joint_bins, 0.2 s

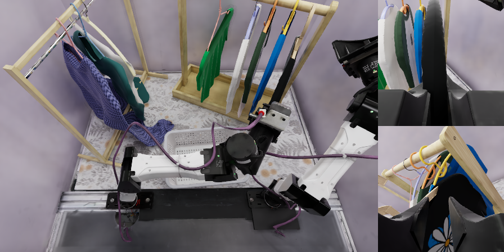R joints -40 70 110 -34 -39 45, 285 -377 564, 100 0 7, 5 -76 -65, 30. L joints -91 107 112 18 -58 18, 144 -191 475, 84 -49 21, -51 -86 2, 11. Camera -191 30 943, 52 2 -86, 0 -100 -2

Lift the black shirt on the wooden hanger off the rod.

128 128 128 128 128 128 86 137 137 123 152 139 134 0
